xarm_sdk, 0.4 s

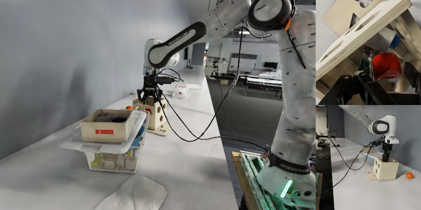R 603 -178 108, 1 0 -100, 78 62 1, 58. Camera 356 619 379, 23 -93 -30, -96 -26 8
arm.set_servo_cartesian([603.4, -178.2, 107.8, 179.7, 0.2, 128.4])
arm.set_gripper_position(566)

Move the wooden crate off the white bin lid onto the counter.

arm.set_servo_cartesian([602.6, -177.7, 156.6, 179.9, -0.3, 128.9])
arm.set_gripper_position(559)
